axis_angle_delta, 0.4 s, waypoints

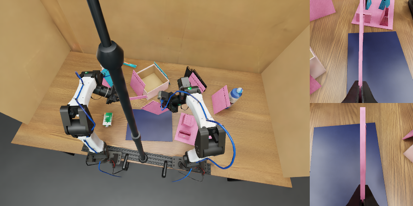R 281 -70 191, 2 67 -75, 100 -5 -1, 3. L 292 143 222, -2 -84 -55, -100 2 1, 4. Camera -126 -47 1003, 46 2 -89, 8 -100 1

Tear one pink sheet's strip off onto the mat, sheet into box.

right position: 0.7 -0.5 0.7; rotation: -0.86 -0.49 0.12 4.5; gripper: 0.0
left position: 0.4 0.7 -0.2; rotation: 0.76 -0.61 -0.23 2.4; gripper: 0.0
